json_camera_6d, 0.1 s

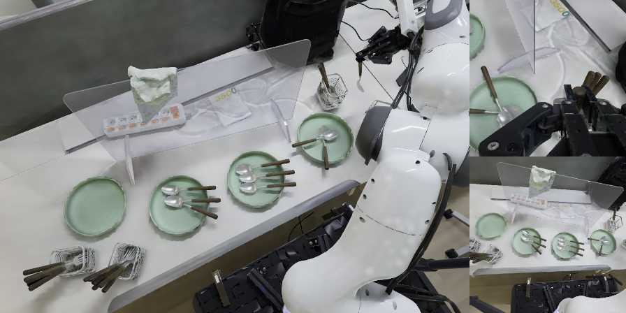R 396 -315 936, -69 22 69, 10 -91 39, 15. Camera 1039, 0 -38 -92
{"arm": {"position": [0.396, -0.315, 0.936], "rotation": [-0.717, -0.342, -0.607, 0.103, -0.914, 0.393], "gripper": 0.015}}

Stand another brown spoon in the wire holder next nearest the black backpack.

{"arm": {"position": [0.378, -0.334, 0.940], "rotation": [-0.582, -0.480, -0.656, 0.313, -0.877, 0.365], "gripper": 0.000}}
